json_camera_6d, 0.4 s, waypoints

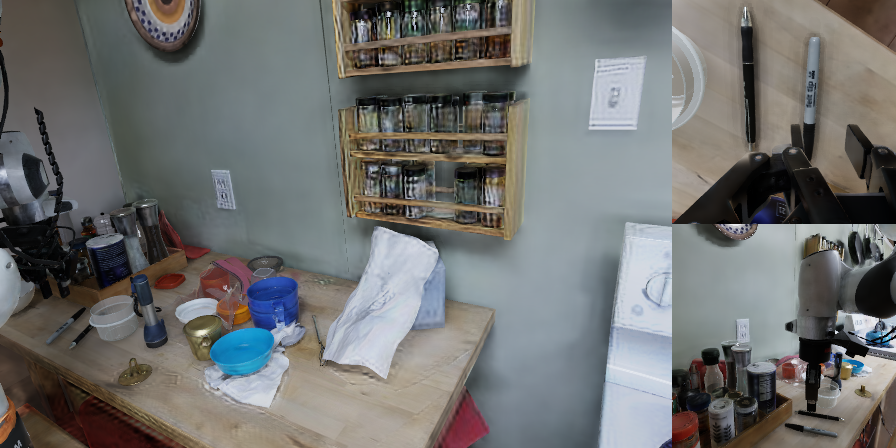R -615 150 993, 9 94 34, -100 7 7, 36. Camera 516, -9 -93 -34
{"arm": {"position": [-0.615, 0.150, 0.993], "rotation": [-0.040, 0.342, -0.939, -0.995, 0.069, 0.068], "gripper": 0.036}}

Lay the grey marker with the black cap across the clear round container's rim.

{"arm": {"position": [-0.608, 0.218, 1.018], "rotation": [-0.042, 0.346, -0.937, -0.995, 0.066, 0.068], "gripper": 0.037}}
